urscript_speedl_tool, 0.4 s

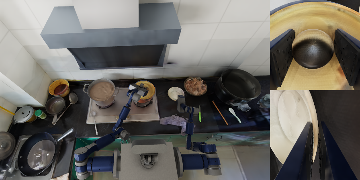R 400 1310 698, -1 74 67, 0 67 -74, 5. L 55 1124 741, 40 68 61, 84 -1 -54, 42. Camera 1338, -2 84 54, 100 3 0

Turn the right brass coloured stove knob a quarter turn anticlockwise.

speedl(in_tool([0.001, -0.005, -0.001, 0.01, 0.00, 0.02]), a=5) # right
rq_move(192) # right
speedl(in_tool([0.006, 0.001, -0.001, -0.01, 0.02, -0.01]), a=5) # left
rq_move(82) # left
